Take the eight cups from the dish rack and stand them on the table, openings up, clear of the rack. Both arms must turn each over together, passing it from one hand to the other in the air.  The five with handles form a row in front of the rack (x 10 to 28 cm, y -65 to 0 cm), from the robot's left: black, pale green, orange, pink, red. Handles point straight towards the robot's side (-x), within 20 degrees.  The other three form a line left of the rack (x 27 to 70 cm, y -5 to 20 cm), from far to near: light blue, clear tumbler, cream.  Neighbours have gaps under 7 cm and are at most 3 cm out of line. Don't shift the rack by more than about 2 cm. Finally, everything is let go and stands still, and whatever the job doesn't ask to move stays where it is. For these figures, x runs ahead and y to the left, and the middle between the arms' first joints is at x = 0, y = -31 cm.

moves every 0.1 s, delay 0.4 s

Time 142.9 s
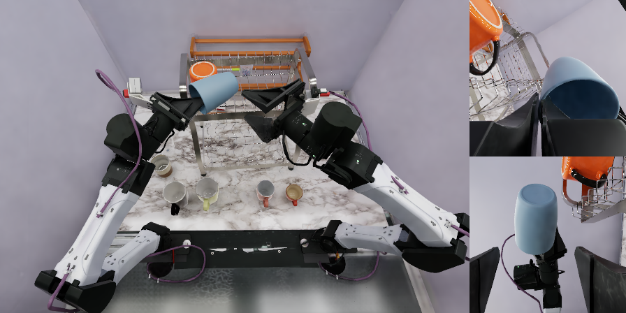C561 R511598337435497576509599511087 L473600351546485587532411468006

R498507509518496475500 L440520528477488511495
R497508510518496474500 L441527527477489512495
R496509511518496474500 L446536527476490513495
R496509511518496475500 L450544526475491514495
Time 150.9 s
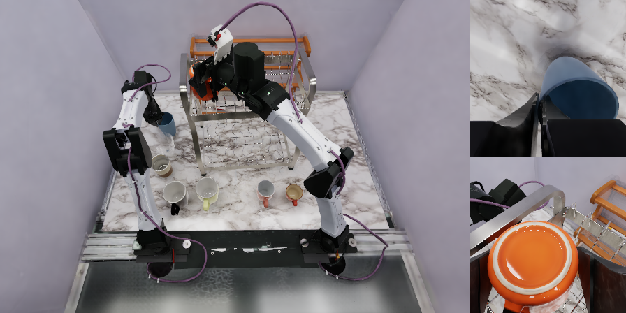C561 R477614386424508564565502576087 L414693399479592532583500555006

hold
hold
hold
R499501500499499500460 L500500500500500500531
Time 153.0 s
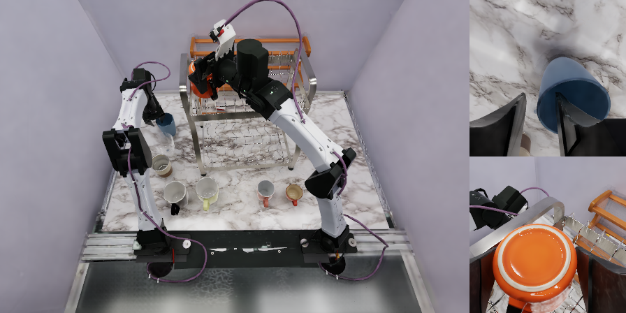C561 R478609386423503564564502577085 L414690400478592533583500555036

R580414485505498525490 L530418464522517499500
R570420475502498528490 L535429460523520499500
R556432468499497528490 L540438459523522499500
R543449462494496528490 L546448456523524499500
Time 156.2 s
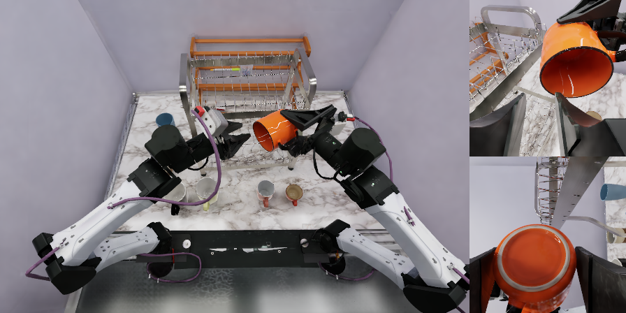C561 R534617339441501580501600500085 L508614334583488555555506417036

R501491500503501502490
R501494500
R500497500
hold
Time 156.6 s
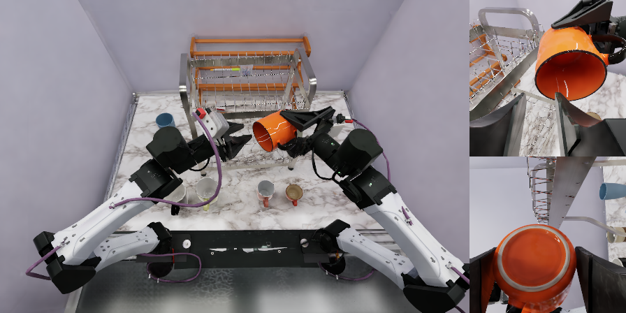C561 R534618340441500581499600499085 L509614333584487553554506416036

hold
hold
hold
L504492503501501499508
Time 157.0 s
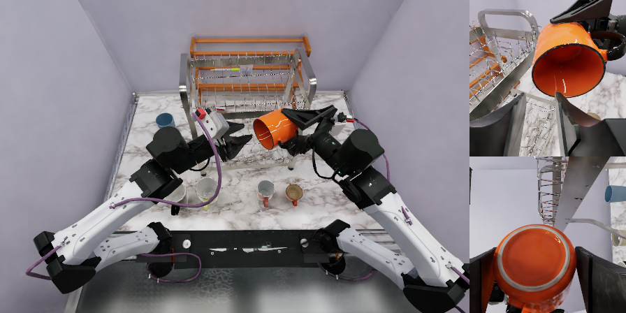C561 R535617340442498581497600501085 L509614333584487553554507416036

L507484506503502497508
L511480510503502496506
L512473512504502495500
L511470511505501494500
L510473511505500494500
L508481511503499495500
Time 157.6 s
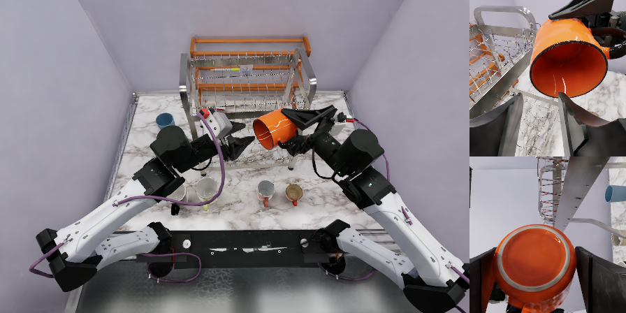C561 R534617340442498581497600501085 L512617335585489551552506415043

L508485510502499496500
L505488507501499497500
L503489505501499498500
L499486504501499497500
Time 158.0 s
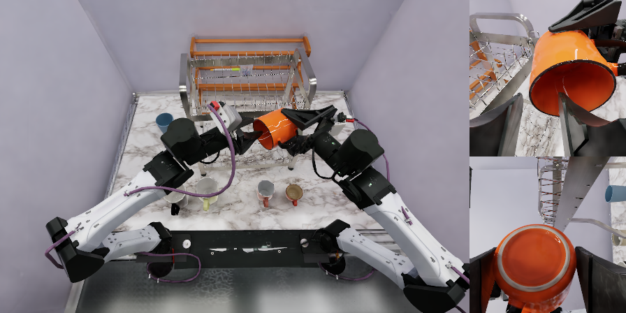C561 R534617340442498581497600501085 L517615338586487550551507414043

L498484502502499497500
L497482502502499496500
L497482501502499496500
L497482502502499496500
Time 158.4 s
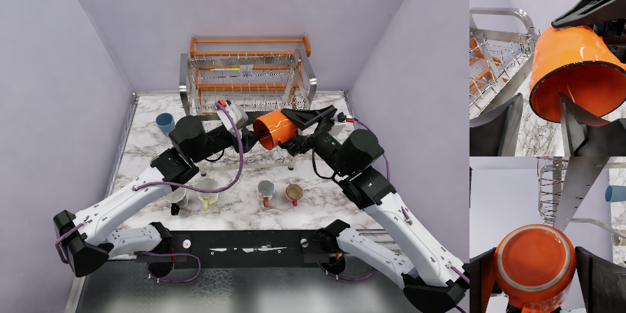C561 R534617340442498581497600501085 L519617340586489550551507414043

L497482501502499496500
L497483501502499497500
L498488500
L499495501
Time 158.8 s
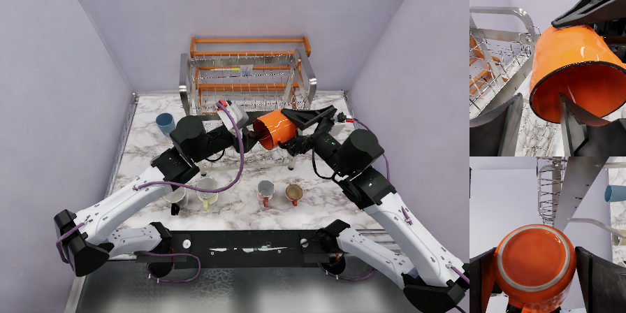C561 R534617340442498581498600500085 L519617340586489550551507414043

hold
L499502501
L499502501
L499502501
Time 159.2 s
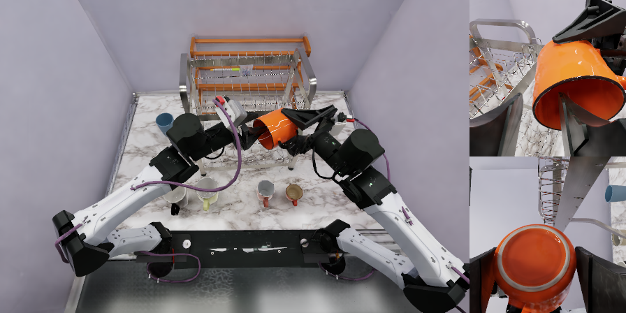C561 R534617340442498581497600501085 L519612340586485550551508414043

L499502501
L499502501
L499502501
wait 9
L500502500499500500465
L500502500499500500465
L500501500500500500475
L502502498
L502502498
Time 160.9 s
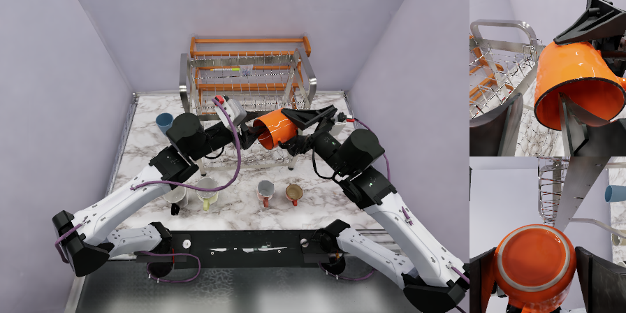C561 R534617340442498581498600501085 L519612340585485550551507414033

L502501498
L502501498
L501501498
L501501498
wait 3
R500514502496500498514 L495482499505499495492
R500527504491501495500 L489463498510497491492
R500531504490500494500 L490463498509498491492
R499534502489500494500 L491463497509498491495
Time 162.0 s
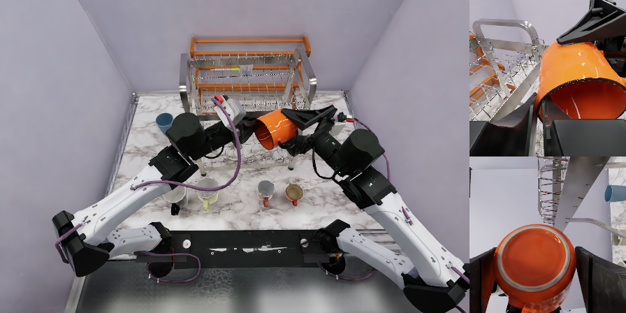C561 R534617340442498581498600500085 L518613341585485551552507415009

R503538496488499493500 L491465497509498492495
R507542489486499492500 L491467497509498493495
R515542477487498492500 L491471496509499496495
R521541469487498492500 L490475496509500500495
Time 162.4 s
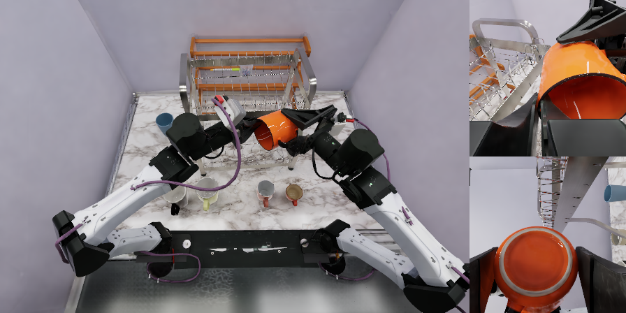C561 R534617340442499581498600500087 L519613341585485551552507415006

R525537465490498492500 L487493496508501511495
R526530464492498492500 L483511497506501521495
R520526473494498492500 L482522496505503529495
R514528482494498490500 L485526492504505532495
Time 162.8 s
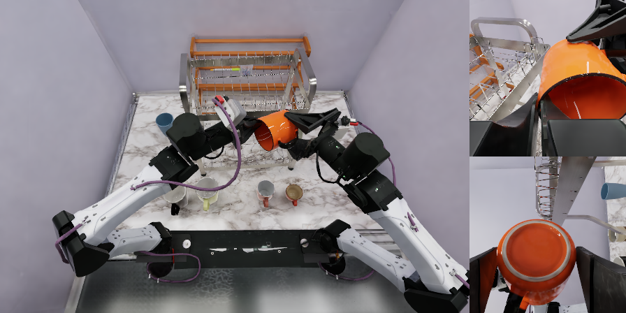C561 R539618335442501581499600498087 L519613340586486549550508414006

R506529493493498489500 L489519489505508532495
R502531500492498488500 L492518490506509531495
R500527502493497488500 L494524490504511532495
R500524503494497489500 L495529488503512533495
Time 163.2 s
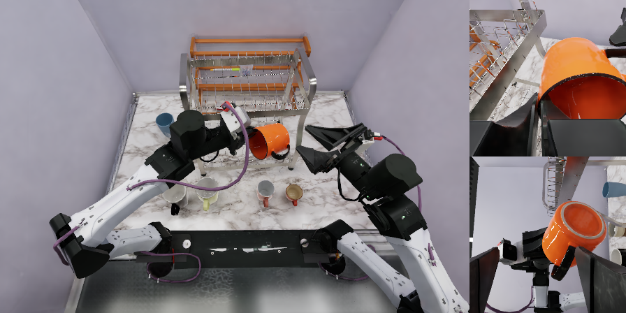C561 R548614324443495582498600505087 L515626339588513547544518412006

R499522506494497489500 L495531488502514534495
R498524508494497489500 L494531489502514534495
R498524509493497489500 L492532490502515534495
R498524510494498489500 L491533491501515535495
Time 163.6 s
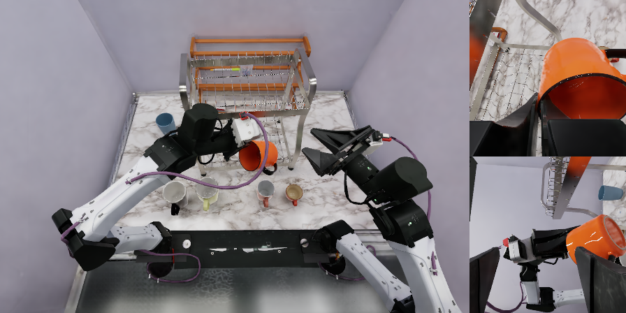C561 R550613323444496583504600508087 L513638336582544537528526408006

R498522510494498489500 L490536492500516535495
R498522510494497489500 L489537493499517535495
R499518512496497489500 L488540496497517534495
R499516512497497490500 L487542498495518533495
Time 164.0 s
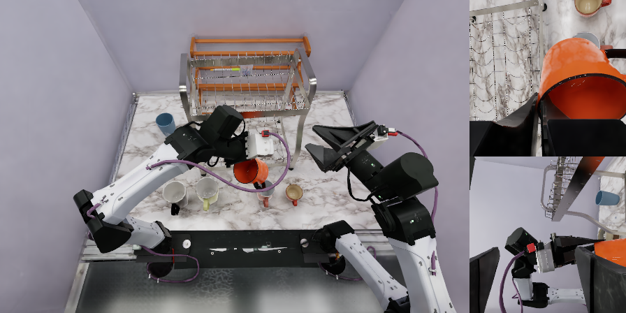C561 R551611325444496583509599511087 L512653332564573523504526404006

R498513511498497490500 L490549504492517530495
R497509510500497490500 L492555509490515526495
R499507511501497491500 L495554509492511518495
R500506511501498491500 L498549508495508511495
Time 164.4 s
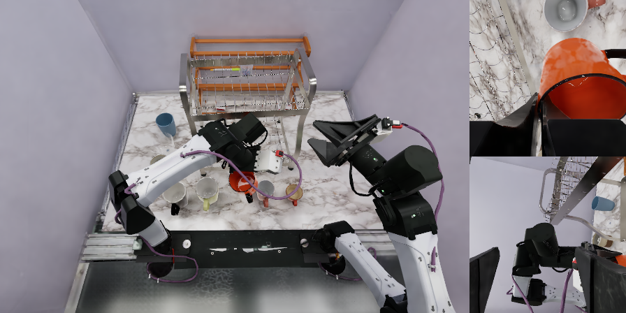C561 R552609327444496583515598515087 L511669331537592509482517403006

R500511511499499493500 L496530503498505505495
R499514509498499495500 L492517499499503504495
R498518507496499496500 L492507499499502503495
R498519506495499496500 L493501499499502503495
